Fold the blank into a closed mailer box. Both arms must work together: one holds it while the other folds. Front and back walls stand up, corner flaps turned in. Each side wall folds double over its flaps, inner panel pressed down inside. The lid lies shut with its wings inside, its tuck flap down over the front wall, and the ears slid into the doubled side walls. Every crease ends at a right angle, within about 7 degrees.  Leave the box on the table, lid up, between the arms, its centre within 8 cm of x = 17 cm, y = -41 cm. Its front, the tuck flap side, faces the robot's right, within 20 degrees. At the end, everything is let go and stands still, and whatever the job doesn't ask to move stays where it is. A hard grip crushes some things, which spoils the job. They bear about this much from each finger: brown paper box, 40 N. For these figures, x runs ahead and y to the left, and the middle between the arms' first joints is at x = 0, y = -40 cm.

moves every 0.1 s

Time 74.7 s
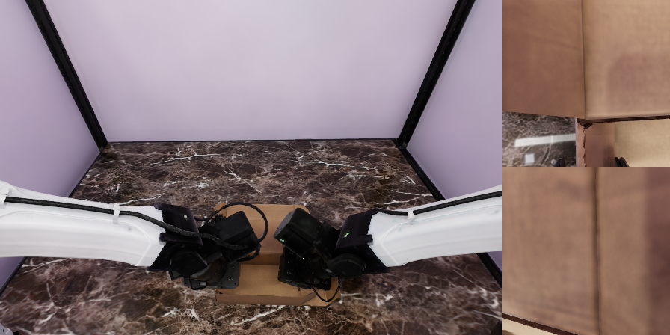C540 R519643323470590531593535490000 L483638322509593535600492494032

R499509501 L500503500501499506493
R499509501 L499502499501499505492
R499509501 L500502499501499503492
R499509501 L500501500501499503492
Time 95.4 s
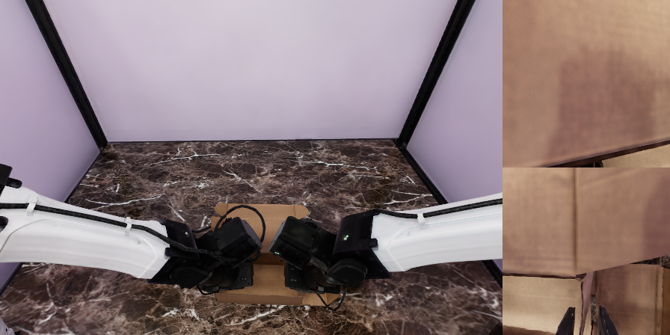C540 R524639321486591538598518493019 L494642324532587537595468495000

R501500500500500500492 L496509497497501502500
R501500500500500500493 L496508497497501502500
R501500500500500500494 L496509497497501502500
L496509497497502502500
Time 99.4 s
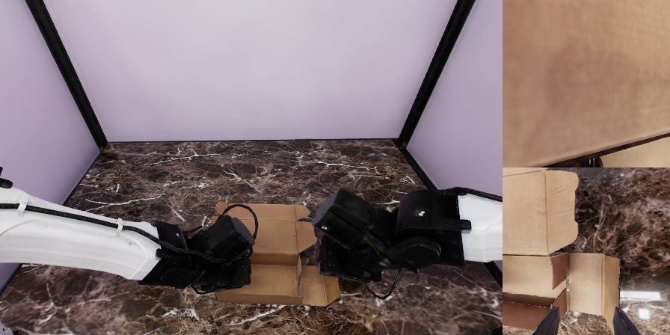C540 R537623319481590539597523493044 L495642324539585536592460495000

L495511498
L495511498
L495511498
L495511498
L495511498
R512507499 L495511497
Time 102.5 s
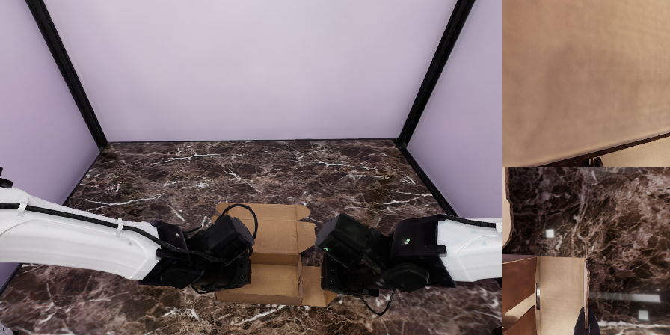C540 R541637319482590539597523493001 L495642324539585536591460495000

R497486501 L494512497498501502500
R495479501 L494512497498501502500
R491474501 L494512497498501502500
R490473501 L494512497497501502500
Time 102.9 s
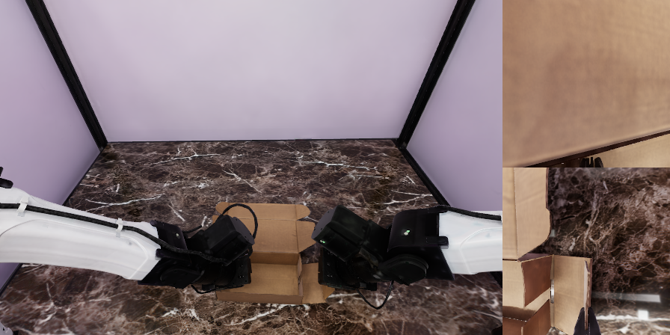C540 R538632320481590539597523494001 L495642324540584536591459495000

R488476501 L493512496497501502500
R488480500 L493512496497501502500
R489487500499503498500 L493512496497501503500
R490493500499503497500 L493512496497501503500
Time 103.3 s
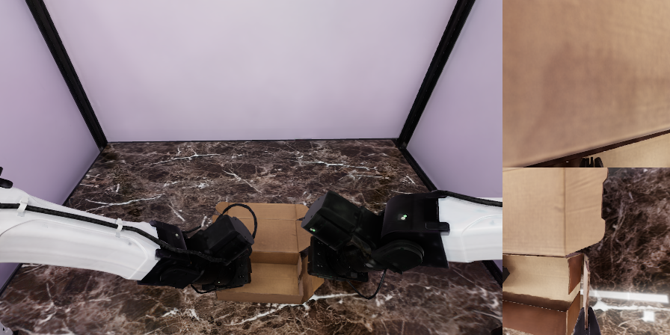C540 R531625320478590539596526494001 L495641324540584536591459495000

R491496501499503497500 L493512496497501503500
R492497501500503497500 L493512496497501503500
R495498500500503497500 L493512496497501503500
R497499500500503498500 L493512496497501503500
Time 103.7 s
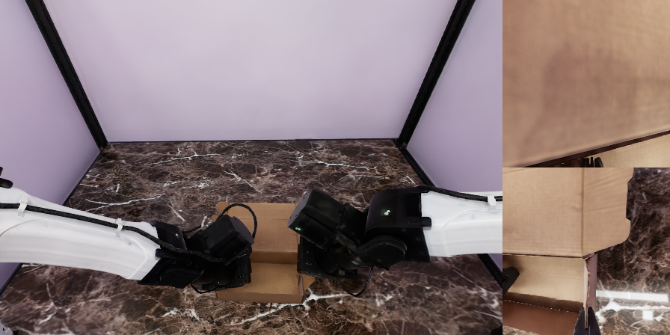C540 R527624320480590539597525494001 L495641324540584536591459495000

R501500500500503498500 L493512496497501503500
R503499501 L493512496497501503500
R503500501500502499520 L493512496497501503500
R503500501500502499520 L493512496497501503500
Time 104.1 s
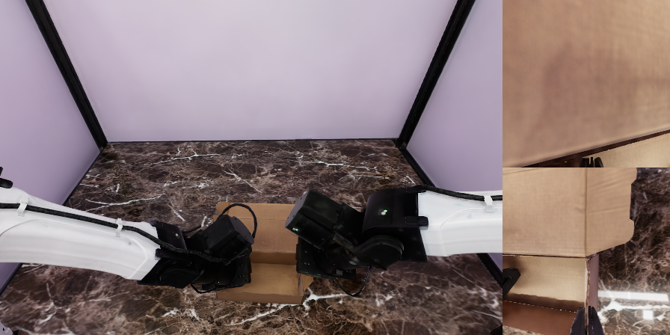C540 R527624320480590539597524493012 L495641324540584536591458495000

R503500500500502499516 L493512496497501503500
R503500500 L493512496497501503500
R503500499 L493512496498501503500
R503501498 L493512496498501503500
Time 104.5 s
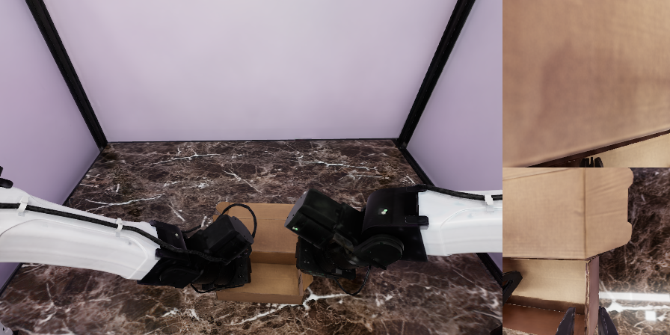C540 R527624321481590540596525491020 L496642324541584536591458495000

R495501499499499502500 L493512496498501503500
R487500500500499506500 L493512496498501504500
R479500501500499513500 L493512496498501504500
R471501501501499518500 L493512496498501504500
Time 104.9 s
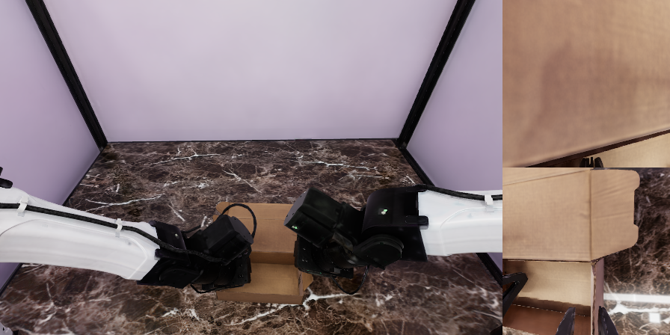C540 R525623322477588541595529491020 L496641324541584536591458495000

R468504499500499518500 L493512496498501504500
R469507498499498517500 L493512496498501504500
R472507497499498514500 L493512496498501504500
R476510495499497510500 L493512496498501504500
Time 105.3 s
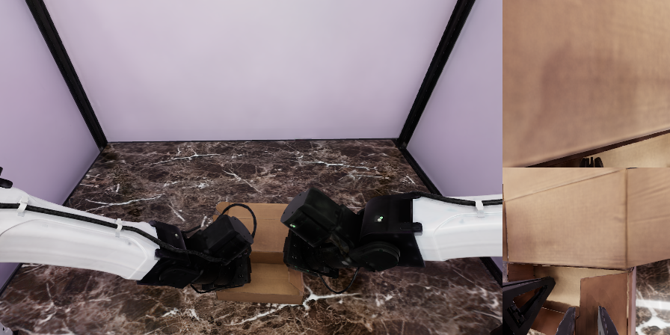C540 R518623323466583543590542491020 L496641324541584536591458495000

R483510494498497506500 L493512496498501504500
R488508493498497504500 L493512496498501504500
R496494493498497503500 L493512496498501504500
R501479493498497503500 L493512496498501504500
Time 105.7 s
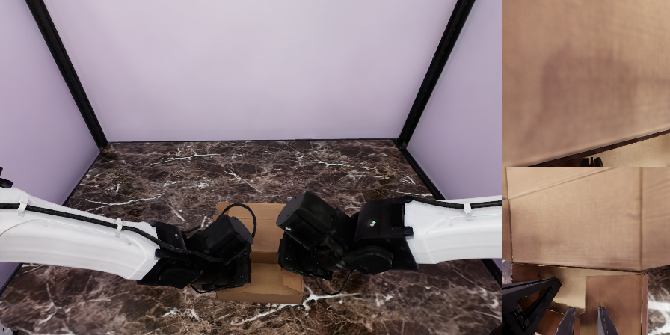C540 R516624323464583543590543491020 L496641324541584536591458495000

R508477492498497498500 L493512496498501504500
R512475493498497495500 L493512496498501504500
R515480493498498493500 L493512496498501504500
R515491493498498493500 L493512496498501504500
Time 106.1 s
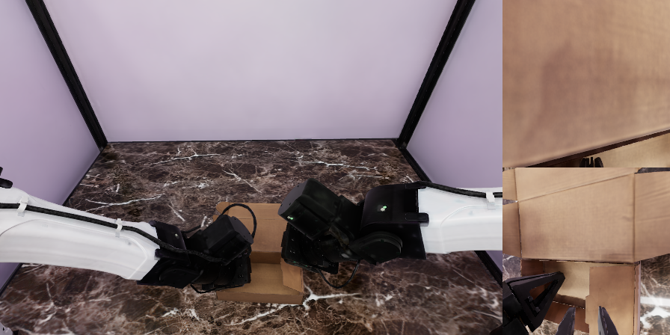C540 R518618323467585542591540490020 L496641324541584536591458495000

R516498494498498493521 L493512496498501504500
R514500495499498494521 L493512496498501504500
R512499497500498495513 L493512496498501504500
R511498498501497496500 L493512496498501504500
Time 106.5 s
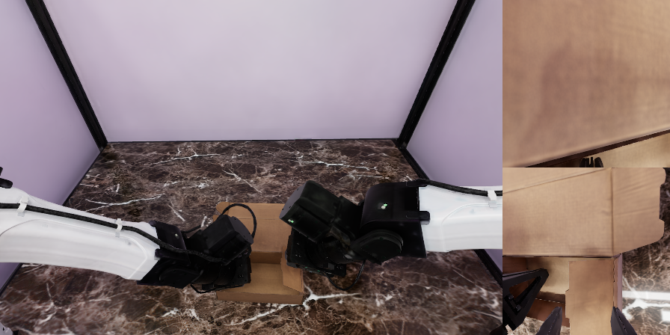C540 R522620321473588539594533489040 L496641324541584536591458495000

R510498499501497496500 L493512496498501504500
R510499499501497496500 L493512496498501504500
R508498499501497497500 L493512496498501504500
R506497499501497499500 L493512496498501504500
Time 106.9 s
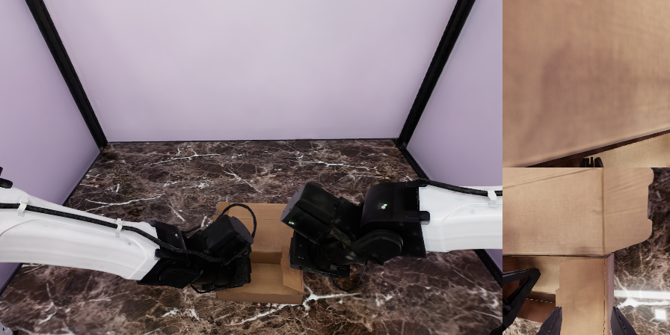C540 R523620321476589539595530490040 L496641324541584536591458495000

R504496499 L493512496498501504500
R503496499 L493512496498501504500
R503496499 L493512496498501504500
R503496499 L493512496498501504500
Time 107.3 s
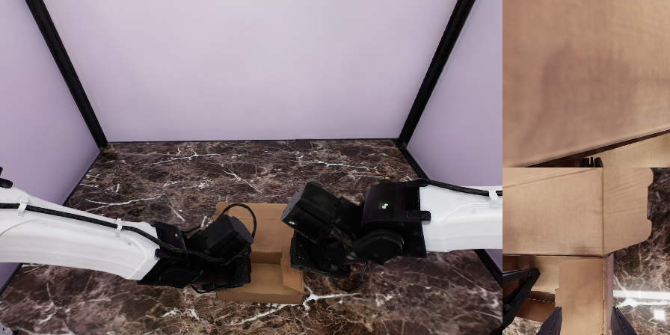C540 R523620321476589539595530491040 L496641324541584536591458495000

R503497499 L493512496498501504500
R503500499 L493512496498501504500
R503504499 L493512496498501504500
R503506499 L493512496498501504500
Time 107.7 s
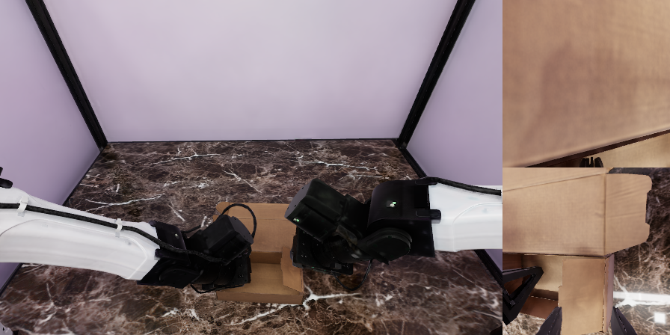C540 R524619321475588540595531492040 L496641324541584536591458495000

R502504499 L493512496498501504500
R500502499 L493512496498501504500
L493512496498501504500
L493512496498501504500
L493512496498501504500
L493512496498501504500
L493512496498501504500
L493512496498501504500
L493512496498501504500
L493512496498501504500
L495505497498501504500
L498499498498501504500
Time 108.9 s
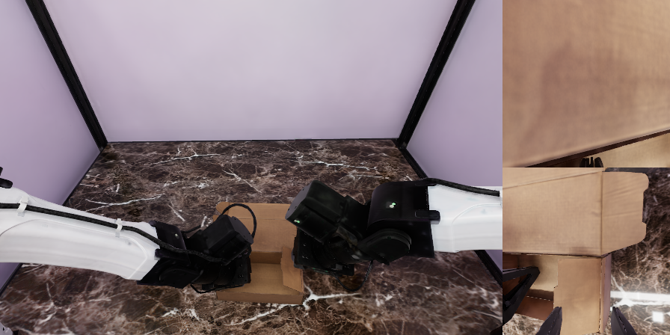C540 R524619321475588540595530493040 L495642324541584536591458495000

L499492497498501505500
L500484498498501505500
L502465499
L502448500500501499500
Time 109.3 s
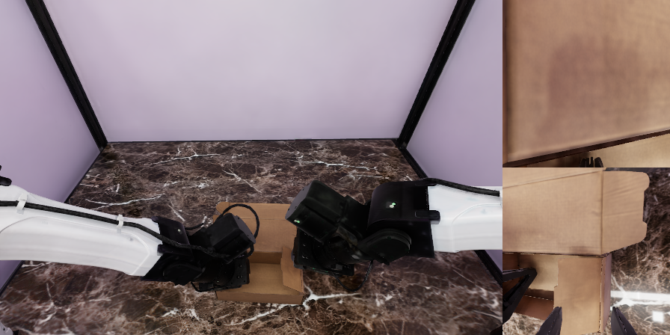C540 R524619320475588539595530493040 L493641323535588533593464496000

L492434501501501494500
L482423502502501489500
L473427506501501488514
L468441507499503490507
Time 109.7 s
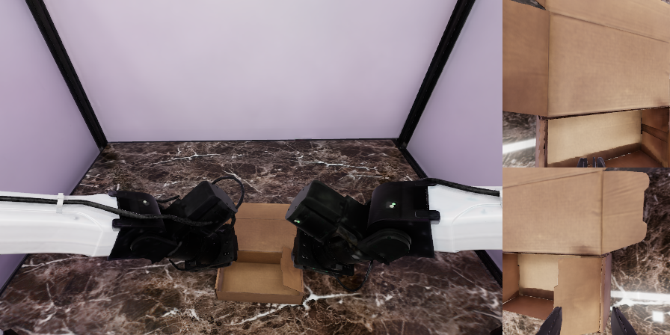C540 R524619320475588539595530493040 L488622326542583536590456498007

L464461505497505494507
L463472502495506496500
L472478510495508494513
L482478521495510490510
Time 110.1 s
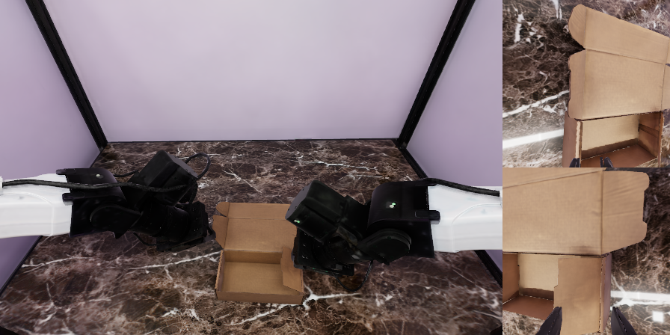C540 R524619320475588539595530493040 L477616332544583533588452502016

L490481527495511489506
L496482530496512487510
L502478532497514485510
L505474533498514484507
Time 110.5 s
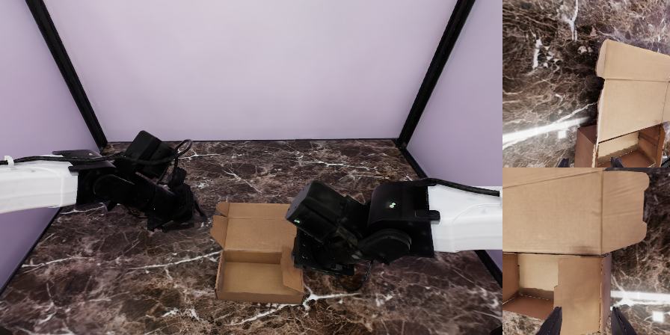C540 R524619320475588539595530493040 L470617343551582524584447504028

L506470536499513483510
L505470536499514483510
L505471533499513483506
L508483520500512484500
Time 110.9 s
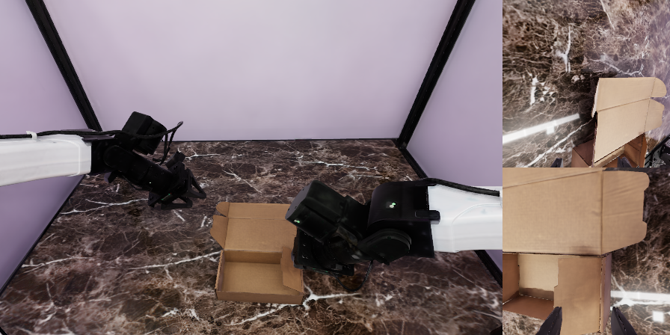C540 R524619320475588539595530492040 L468616357561577518578437504038

L513492506501510485500
L517497497503509486500
L517498497504508487500
L516499499504506489500
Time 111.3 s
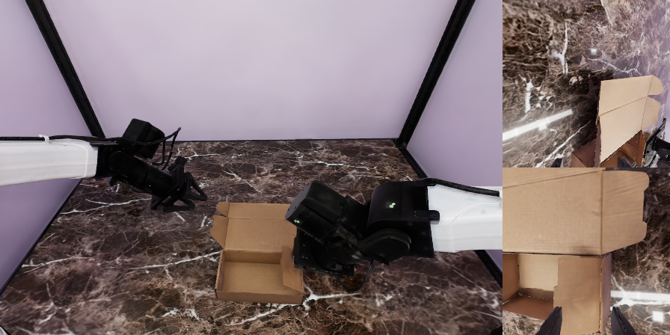C540 R524619320475589539595530492040 L469620357567573514573432503038

L515495502505505490500
L513493502505505490500
L512492502504504491500
L512492502504504491500
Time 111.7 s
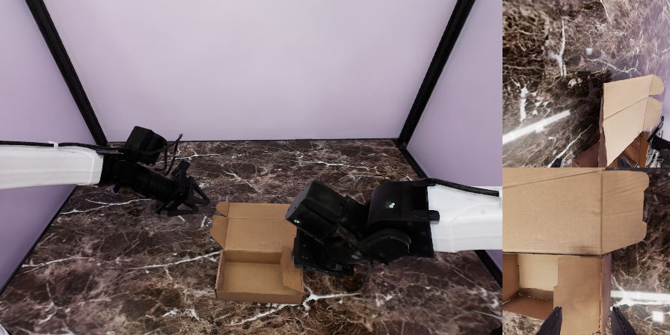C540 R524619320475589539595530492040 L470623357570570514571429501038

L511493502503503491500
L510491501503503492500
L509489501503503492500
L508486501503503493500
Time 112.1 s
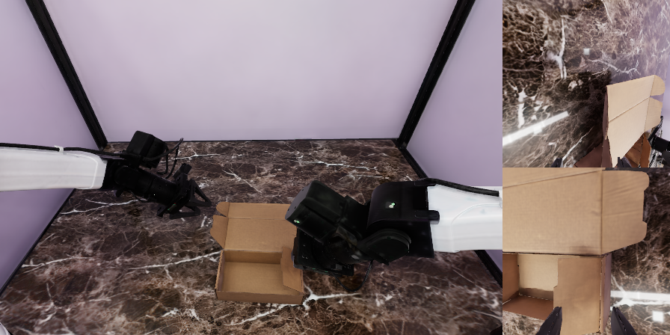C540 R524619320475589539595530492040 L471625357572568514569428500038

L508485501503503494500
L507485500502503494500
L507486500502503494500
L506486501502502495500
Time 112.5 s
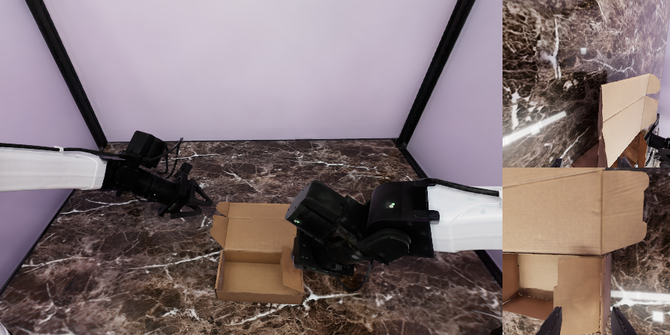C540 R524619320475589539595530492040 L472624357574566514567426499038

L505488501502502496500
L503490501502501498500
L502492502
L501493503
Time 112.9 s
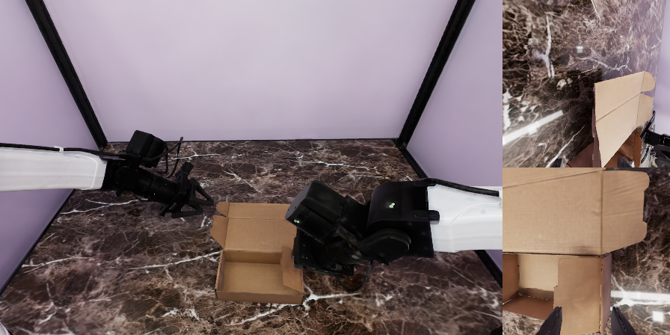C540 R524619320475588539595530492040 L473623357575565513566425498038

L501493503
L501493503
L501493503
L501494502
L500495501
L500498500
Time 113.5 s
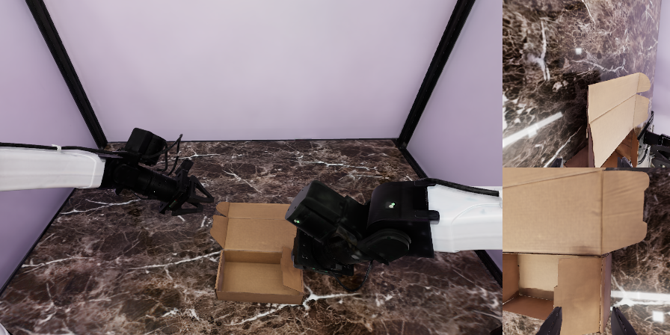C540 R524619320475588539595530492040 L473621358576564514565424497038

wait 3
L500502500
hold
hold
L499502500
L499502500
L499502500
R501506500 L499502500
R502511500500501500500 L499502500
R500517500500501498500 L499502500
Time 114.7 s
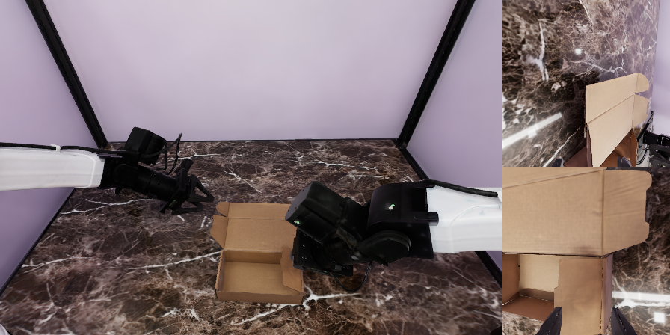C540 R524620321475588540595531492040 L473621358576564514565424496038

R498521500500501497500 L499502500
R495522501500501496500 L500502499
R495523501500501495500 L500502500
R497522501501501494500
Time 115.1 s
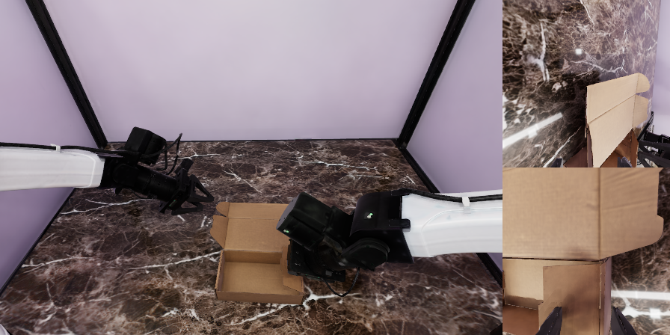C540 R523628321479590538596526491040 L473621358575564514565424497038

R497521500501500493500
R498518501502500491500
R498515502502500489500
R498510503502500488495
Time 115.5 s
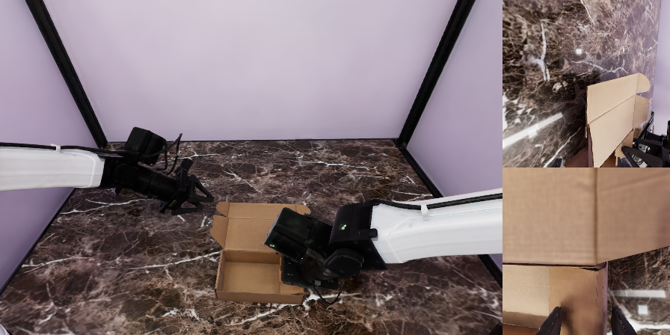C540 R522635321487592536598518491040 L473621358575564514565424497038

R499505503502500487495
R505504501502500488492
R509504500502501489492
R510502499501501491493
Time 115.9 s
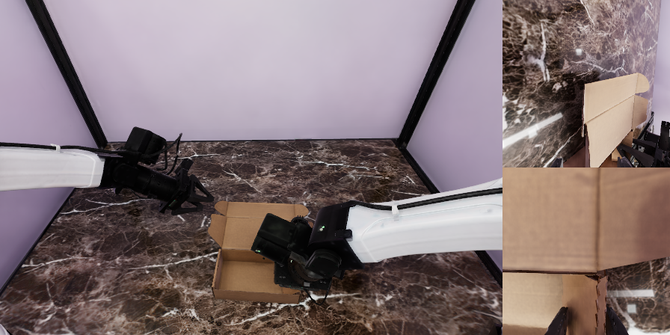C540 R522638321495593536599509491030 L473621358575564514565424497038

R510500499501500492492
R509499500502500493492
R510499500502500494492
R511499500502500493492
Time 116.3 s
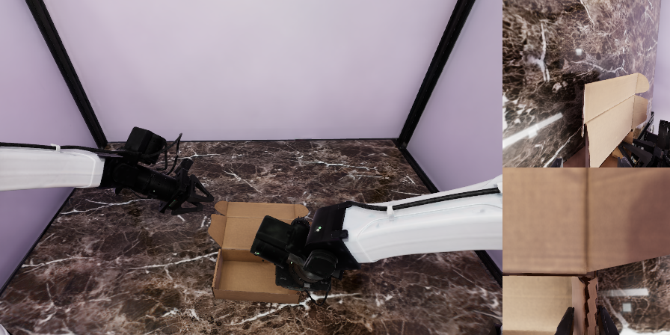C540 R523639321498593536599506491019 L473621358575564514565424497038

R510499500502500494492
R509499499501500494492
R507499499501500495494
R507498499501500495495
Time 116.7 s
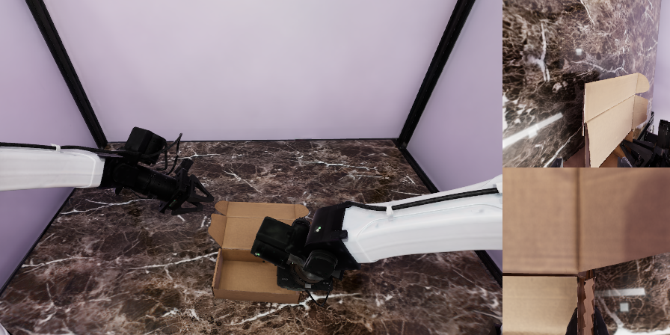C540 R524639321500593536599504490009 L473621358575564514565424497038

R505498500502500496500
R505498500502500496500
R504498500501500497500
R503498500
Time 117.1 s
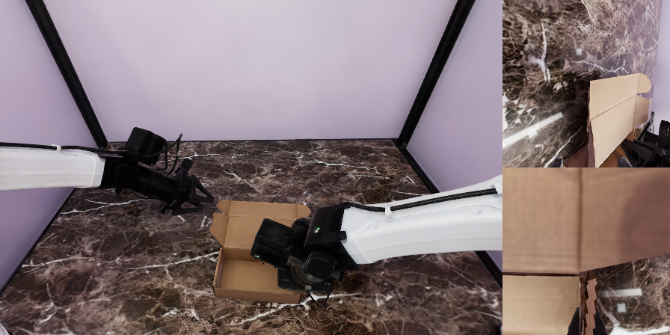C540 R525639321502593536600501491008 L473621358575564514565424497038

R502498501
R500498501
hold
hold
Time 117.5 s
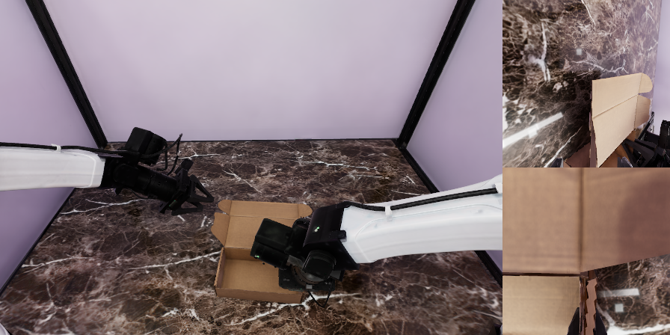C540 R526639321504593537600500490008 L473621358575564514565424497038

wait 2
L509506509500503500500
L518512517500506500500
L518512516500506500500
L516513506500505500500
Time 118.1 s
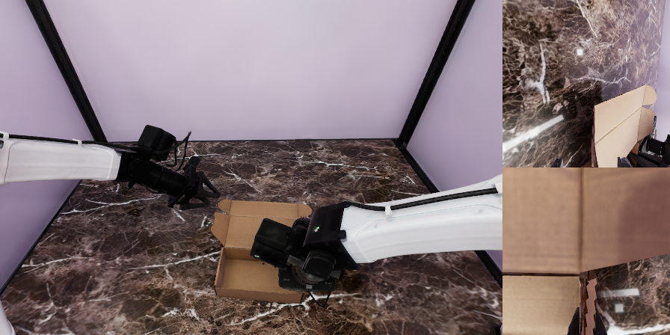C540 R526639321504593537600500490008 L476625364575565513566425497038

L515509495500505499500
L517505495501504498495
L518507497501503498495
L513504499501502498492
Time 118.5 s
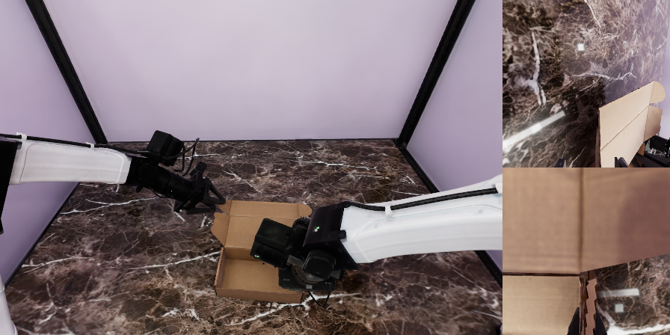C540 R526639321504593537600500490008 L479629362575566509566425495033

L509499501502501498492
L506495502502500498492
L505494502502500498492
L505495502502500498492
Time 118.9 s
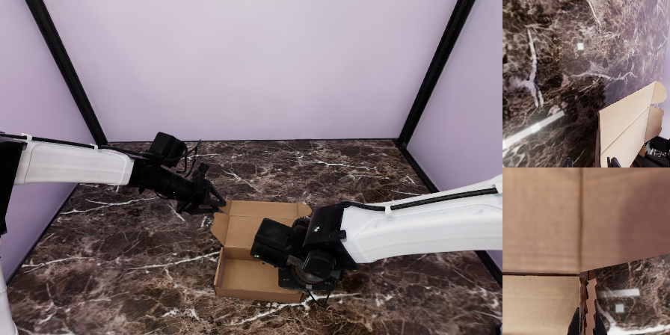C540 R525639321503593537600500490008 L480629362575566509566425495022

L504495501502501498492
L504496501502501498492
L503497500502501499493
L502497500501500499495
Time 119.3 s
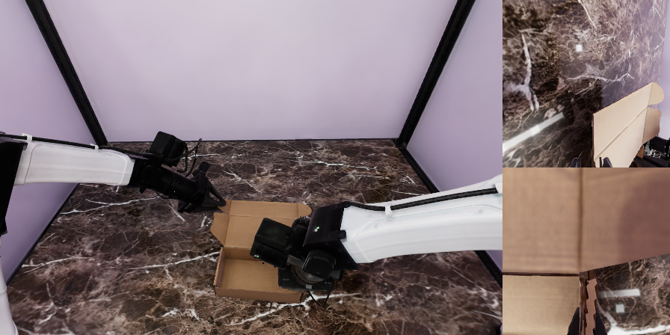C540 R525639321503593537600501490008 L481628363576565510565424494011

L501499499
hold
hold
hold
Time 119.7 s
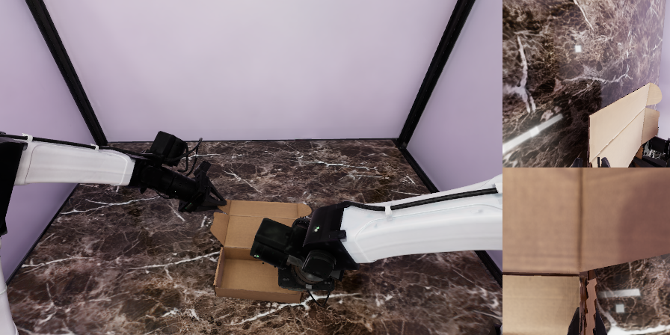C540 R525639321503593537600501490008 L482628363576564510565424494009

hold
L499500498500500500495
L499500498499500500495
L499500498500500500495
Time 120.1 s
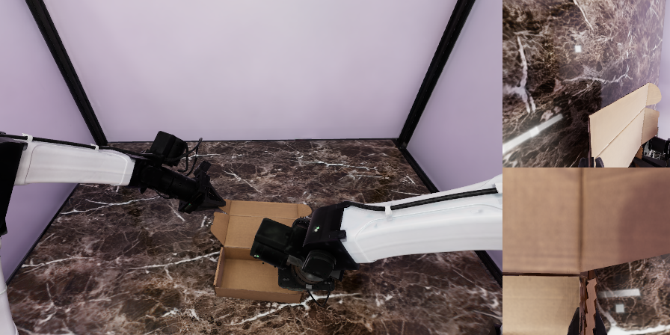C540 R525639321503593537600501490008 L482628363576564511565424494001

L499500498
L499500498
L499500498
L500500498500500508506
L502499498501500515500
L503498498502500522500
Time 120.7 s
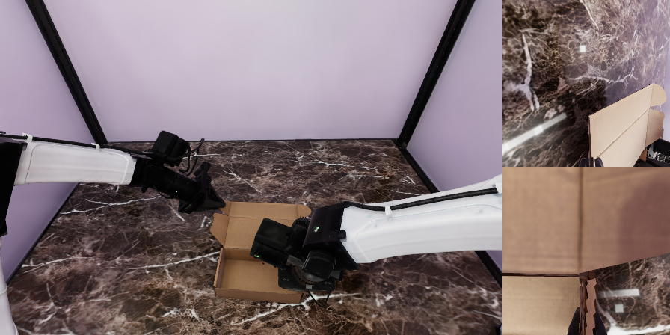C540 R525639321503593537600500491008 L482628363572568511569428494001

L504496499503501526500
L502500499503501528500
L500506498502500530500
L499512498501499531500
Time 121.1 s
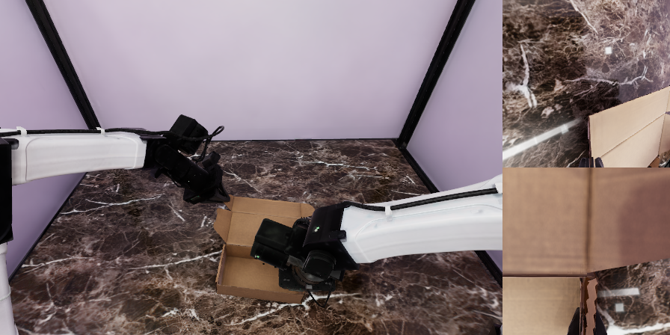C540 R526639320504593537599500490008 L484624363555582515584446489001

L498515497500499531500
R498500501 L498515497500499531500
R498500501 L498513497500500531500
R498500501 L498512497501500531500
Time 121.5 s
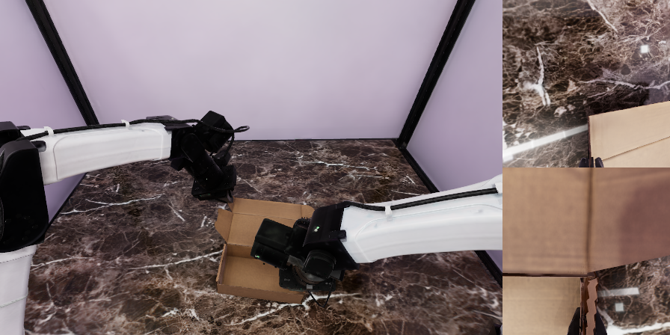C540 R526639321504593536599500489008 L486625363531593517595470488001

R498500501 L497511496501500531500
R497500501 L496511495501499531500
R497500500 L496511494501499531500
R498500500 L495510494500499524500
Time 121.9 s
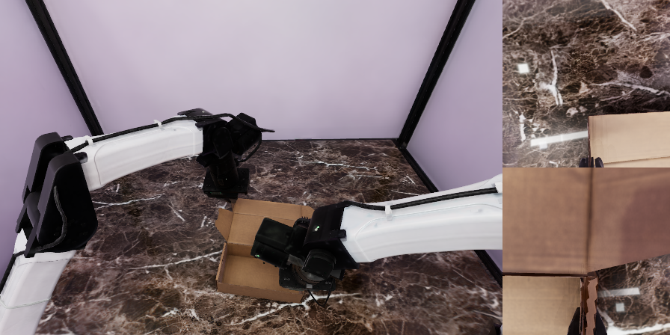C540 R526639321504593537599500489008 L487625364506598521599496487001

R498500500 L494509494499499516500
R498500500 L493507494498500509500
L495505494498500506500
R502500498 L498505494498501504500
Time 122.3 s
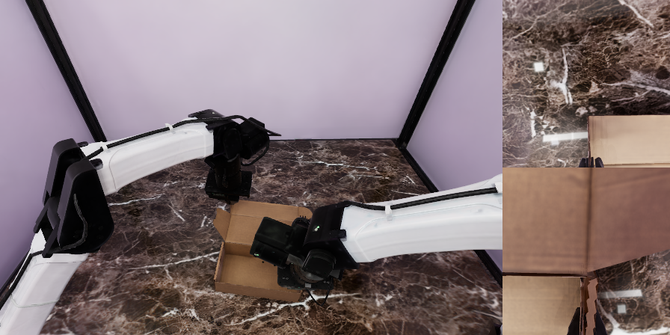C540 R525638321502593537599502490008 L486626364498598521599504489001

R503500498 L499505495498501503500
R503501498 L500505495498501503500
R503501498 L501505496498501503500
R504501498 L501505496
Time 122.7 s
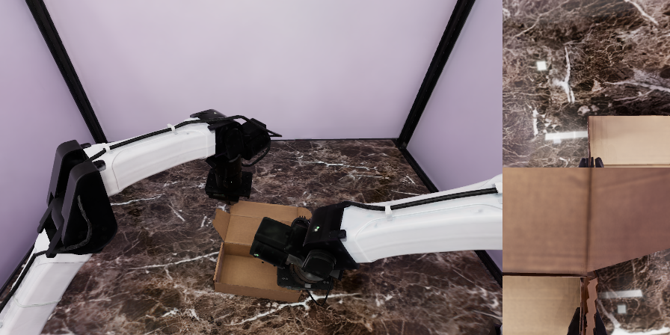C540 R525638321502593537600502490008 L485627363496598521599507489001

R504501498 L500504496
R503500498 L500501497
R503500499 L500500498
R503500499 L500500498
R503500500
R503500500
